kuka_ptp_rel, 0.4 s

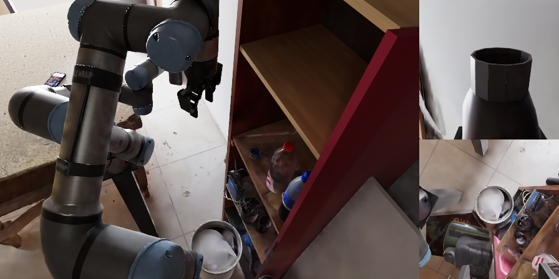R joints -38 -76 -65 -128 90 -70, 292 -92 655, 0 1 -100, 86 51 0, 64. L joints -45 -62 -153 19 90 0, 385 445 438, 68 68 -28, 70 -71 -1, 61. Camera 113 -574 1194, 23 56 -80, 92 -39 0

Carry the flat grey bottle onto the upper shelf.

R: GRIP(63.9)
L: PTP_REL {A1 -13.76, A2 8.55, A3 -1.10, A4 -7.02, A5 6.64, A6 -1.84}
L: GRIP(20.6)
